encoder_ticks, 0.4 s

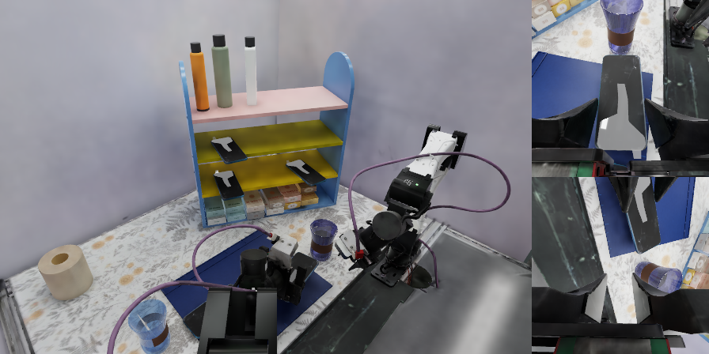R joints 95 58 46 -49 28 2, 60 -88 130, 45 46 -77, 89 -18 41, 38. L joints -46 72 15 35 33 10, 157 18 75, 15 -94 -32, -98 -17 5, 74. Camera -201 457 750, 60 -59 -54, -70 -71 0
3130,2705,2570,1488,2372,2073,38,1526,2869,2220,2446,2428,2158,74

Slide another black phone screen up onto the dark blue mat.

3109,2738,2545,1626,2279,2044,39,1529,2968,2176,2610,2517,2194,50
